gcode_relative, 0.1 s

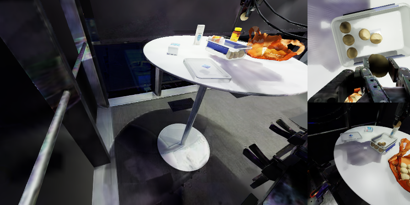R 676 -263 196, 1 9 -100, 92 -39 -2, 35. Camera 300 522 226, 63 -44 -64, -54 -84 4

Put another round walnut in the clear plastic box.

G91 G1 X3.4 Y5.7 Z-8.9 A-0.5 B0.2 C1.3 S0.2
